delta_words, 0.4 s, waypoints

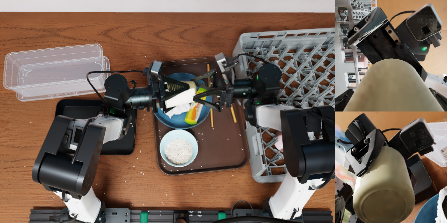R 79 714 320, -100 0 -3, -2 62 78, 91. L 43 709 309, 99 1 12, 0 -100 3, 65. Camera 914, 0 94 34, 100 0 0

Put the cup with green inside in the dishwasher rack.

R left 25 up 9 tipaway 7 close 1 L left 2 up 2 away 7 tipaway 1 close 41
